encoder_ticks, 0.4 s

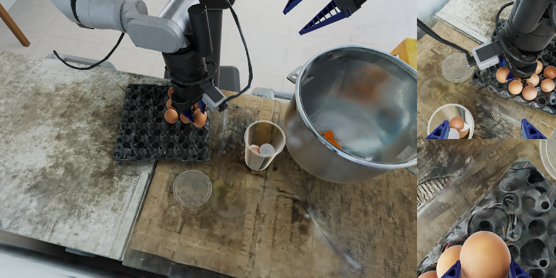R joints -77 -34 59 -92 -68 85 -63, 414 -10 130, 19 19 -96, 70 -72 0, 37. L joints -51 87 -7 -103 123 78 119, 391 181 432, 28 -71 -64, -93 -38 0, 58. Camera 820 17 783, -46 0 -89, 0 100 0
1170,1665,2714,1005,1280,3017,1332,37,1462,3032,1969,879,3450,2936,3398,58

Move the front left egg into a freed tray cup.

1182,1672,2723,1015,1293,3003,1328,30,1462,3032,1969,879,3450,2936,3398,58
